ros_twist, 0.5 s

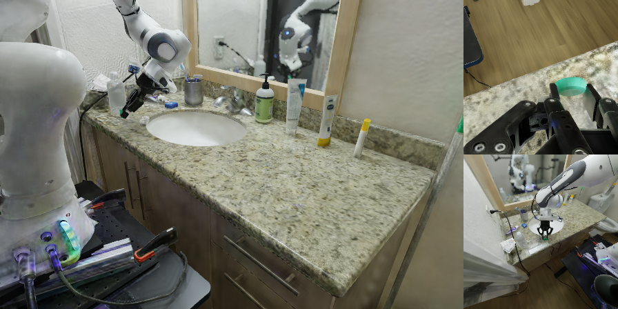R 373 377 51, -59 34 -73, 45 89 4, 31. Camera -88 -580 388, 66 61 -45, 68 -73 2

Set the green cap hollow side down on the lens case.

twist: {linear: {x: 0.024, y: 0.000, z: 0.012}, angular: {x: 0.25, y: -0.46, z: 0.45}}
gripper: {position: 0.000}
